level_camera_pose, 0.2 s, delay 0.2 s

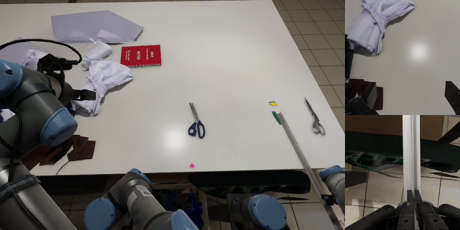R 721 922 77, -3 97 23, 99 -1 16, 4. L -333 534 372, 0 88 47, 100 -1 2, 88. Camera 949, 0 87 49, 100 0 0
R680731269497597523599499516004 L417634343500588547600499502088

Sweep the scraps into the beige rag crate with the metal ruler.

R673730268497598522598499519000
